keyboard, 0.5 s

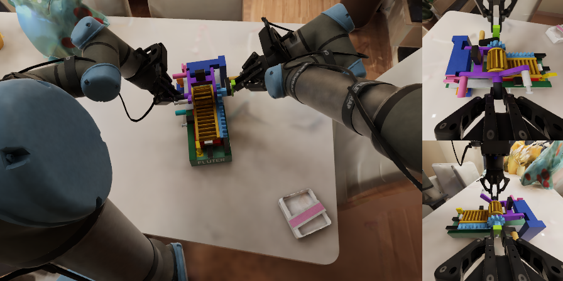R 28 622 515, -81 58 -8, -10 0 100, 19. L -161 645 495, 50 87 4, 10 -1 -99, 22. Camera 758, -7 88 46, 100 8 0

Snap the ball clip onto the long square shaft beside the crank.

R> w1 z21 L> z17
